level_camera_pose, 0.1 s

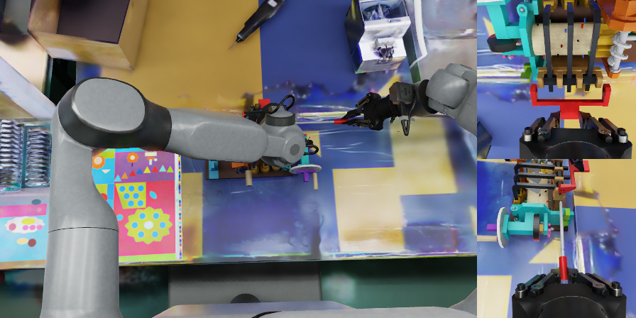R 278 1019 382, -50 86 9, -3 -11 99, 12. L 68 986 413, -2 81 58, -100 0 -4, 30. Camera 1135, 0 96 26, 100 0 0
R569755345450586509497489599012 L517747353498581558400500496030

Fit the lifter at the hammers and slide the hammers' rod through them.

R569754345450586509497488599000 L517749353498582557400500496000
